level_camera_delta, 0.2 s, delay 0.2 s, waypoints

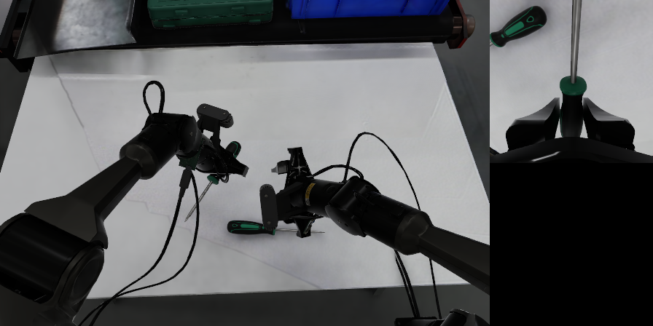R 64 660 264, -37 82 44, 11 51 -85, 65. L -56 678 320, 28 94 18, -87 17 45, 29. Camera 790, -1 90 44, 100 1 0

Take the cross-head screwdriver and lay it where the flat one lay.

R470534472464515493501 L437522547506465513471
